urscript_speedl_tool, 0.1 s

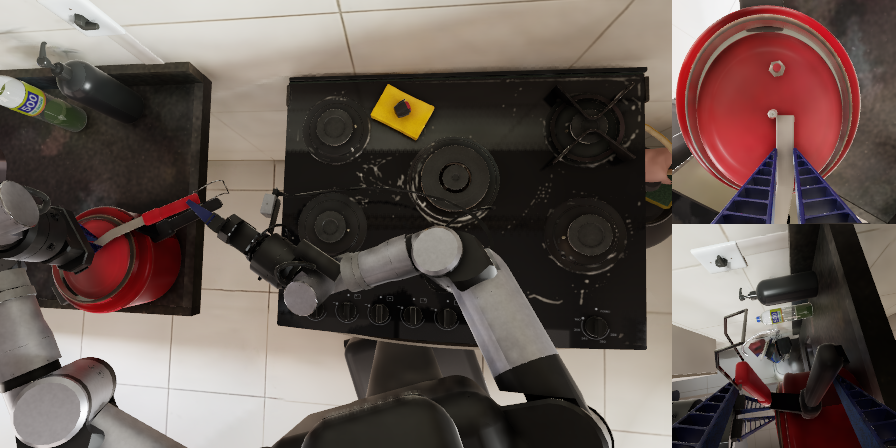R -394 769 88, -80 3 60, -6 99 -13, 93. L -589 715 16, -22 97 -10, -53 -3 85, 18. Camera 896, -15 99 7, 99 15 0

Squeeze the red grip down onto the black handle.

speedl(in_tool([0.004, 0.009, 0.005, 0.01, -0.01, 0.04]), a=5) # right
rq_move(47) # right
speedl(in_tool([-0.004, -0.001, -0.009, 0.01, 0.09, 0.01]), a=5) # left
rq_move(255) # left
